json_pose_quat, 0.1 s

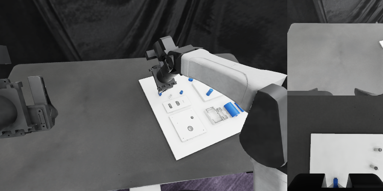R 483 -112 37, 40 8 -91, 20 -98 0, 7. L 330 246 232, 73 -1 -68, -3 -100 -1, 74. Camera 157 40 536, 53 -13 -84, -17 -98 4
{"right": {"position": [0.483, -0.112, 0.037], "rotation": [0.020, -0.973, -0.101, -0.208], "gripper": 0.007}, "left": {"position": [0.330, 0.246, 0.232], "rotation": [0.001, 0.917, -0.014, 0.399], "gripper": 0.074}}

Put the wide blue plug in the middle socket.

{"right": {"position": [0.482, -0.112, 0.048], "gripper": 0.000}}
